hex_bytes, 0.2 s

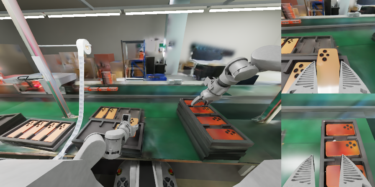R 433 372 537, 2 88 48, 100 0 -5, 86. L -74 515 476, 10 59 80, 99 1 -14, 78. Base. Camera 654, -1 45 89, 100 1 0

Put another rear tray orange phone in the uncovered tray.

8008008008008008004566D88916D37D87EA7EE808800800800
